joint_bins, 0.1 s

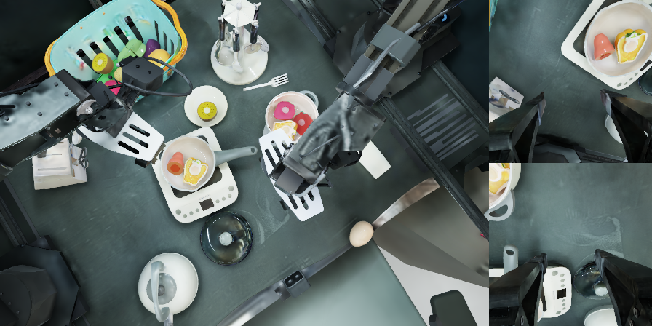R joints 20 13 8 -2 70 -151, -109 -85 110, 1 -2 -100, -98 17 -2, 48. L joints 14 9 4 1 80 -15, 91 103 160, -1 4 -100, -89 -45 -1, 60. Camera -123 13 716, 13 -10 -99, -58 -81 1

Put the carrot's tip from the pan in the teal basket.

142 129 128 128 128 132 204 120 138 119 130 134 146 230
